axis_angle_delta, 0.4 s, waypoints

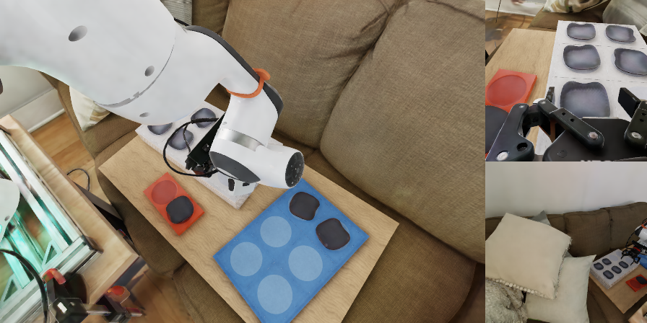R 432 -114 287, -12 85 -52, 99 15 3, 87. Camera 278 -518 880, 30 42 -86, 70 -71 -11

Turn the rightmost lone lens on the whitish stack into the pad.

position: 0.3 0.0 -0.6; rotation: 0.50 0.73 -0.48 2.0; gripper: 8.8
